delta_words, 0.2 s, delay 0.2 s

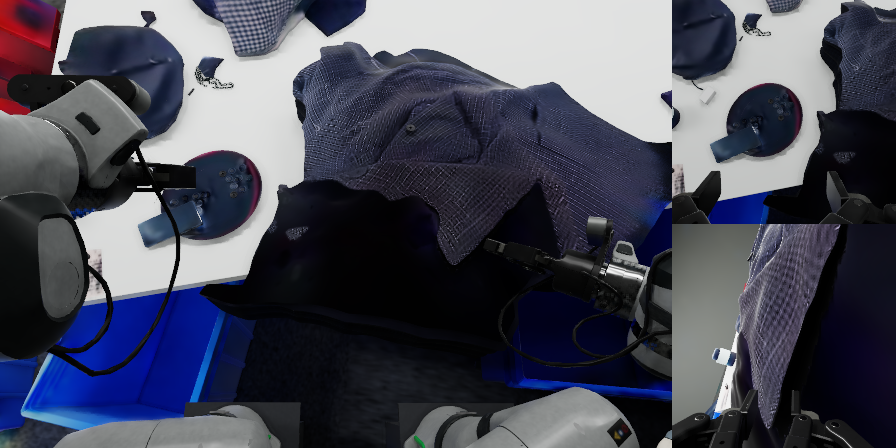R 291 704 274, -76 41 51, 54 83 13, 32. L -252 471 285, 0 87 49, 100 1 -2, 90. Camera 877, -1 91 42, 100 1 0

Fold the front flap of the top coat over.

R left 11 down 4 away 5 tipaway 0 close 1
